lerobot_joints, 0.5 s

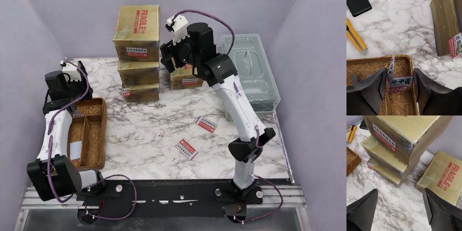R joints 35 110 136 -47 -7 -7, 414 10 398, 67 64 -36, 70 -71 5, 69. L joints 17 74 60 -18 15 5, 377 380 205, 85 0 -53, 3 -100 6, 40. Camera -133 -19 982, 46 1 -89, 4 -100 1
{"right_j1.pos": 35.4, "right_j2.pos": 110.4, "right_j3.pos": 136.4, "right_j4.pos": -47.2, "right_j5.pos": -7.3, "right_j6.pos": -6.9, "right_grip.pos": 84, "left_j1.pos": 16.6, "left_j2.pos": 74.5, "left_j3.pos": 60.1, "left_j4.pos": -18.1, "left_j5.pos": 14.9, "left_j6.pos": 4.9, "left_grip.pos": 48}

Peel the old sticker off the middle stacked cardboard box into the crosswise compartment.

{"right_j1.pos": 38.1, "right_j2.pos": 108.8, "right_j3.pos": 139.1, "right_j4.pos": -69.3, "right_j5.pos": -3.6, "right_j6.pos": -8.2, "right_grip.pos": 85, "left_j1.pos": 25.6, "left_j2.pos": 86.0, "left_j3.pos": 67.8, "left_j4.pos": -30.2, "left_j5.pos": 24.5, "left_j6.pos": 22.9, "left_grip.pos": 36}
